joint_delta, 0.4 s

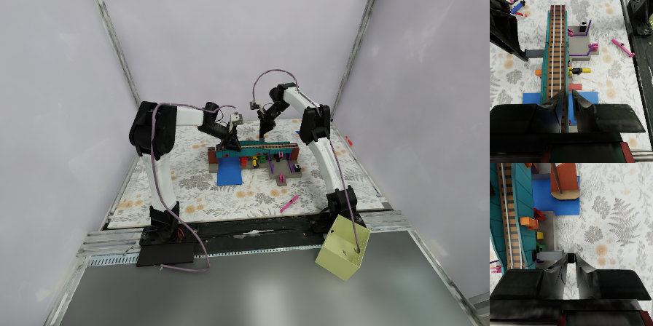R joints 14 150 150 -79 -42 -70, 482 -81 103, -3 70 -71, 100 0 -4, 15. L joints -22 104 73 -26 54 51, 336 37 130, -2 -87 -49, -100 2 0, 21. Camera -381 67 707, 73 -6 -69, -8 -100 0

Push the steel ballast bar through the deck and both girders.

R499489491508501498485 L492502483544480476501
